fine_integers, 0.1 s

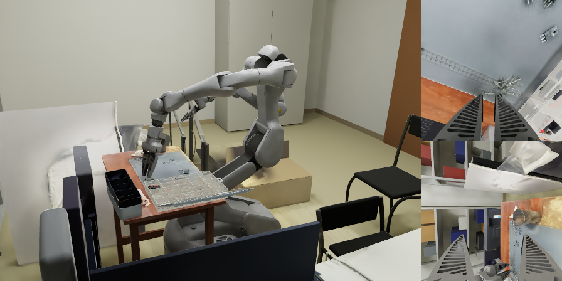R 431 -244 241, 93 1 -38, -38 -3 -93, 119. L 684 87 31, 29 16 -94, -49 87 0, 24. Camera 949 1755 809, -32 -88 -34, -94 34 0
43078,-24356,24127,-15146,14621,-10067,11909,68391,8742,3131,-7049,27194,1228,2397

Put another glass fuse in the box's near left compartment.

43078,-24356,24127,-15146,14621,-10067,11907,68603,9151,2238,-7013,27223,1221,2399
